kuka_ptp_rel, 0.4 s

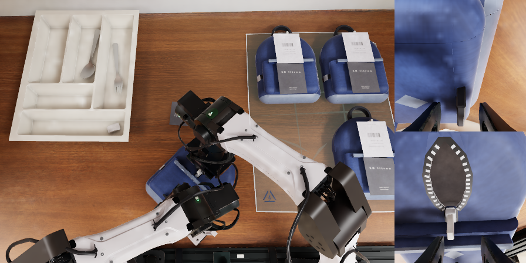R joints 47 117 96 -71 -15 88, 230 59 105, -23 14 -96, -66 -75 5, 32. L joints -59 78 45 -64 -25 71, 151 137 88, 28 32 -91, -75 66 1, 32. Camera 59 55 896, 32 3 -95, 5 -100 -2

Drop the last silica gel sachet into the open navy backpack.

R: PTP_REL {A1 -6.25, A2 -6.94, A3 -9.49, A4 1.13, A5 0.25, A6 -6.82}
R: GRIP(32.1)
L: PTP_REL {A1 1.55, A2 -1.97, A3 4.72, A4 -5.88, A5 0.27, A6 0.92}
L: GRIP(32.3)
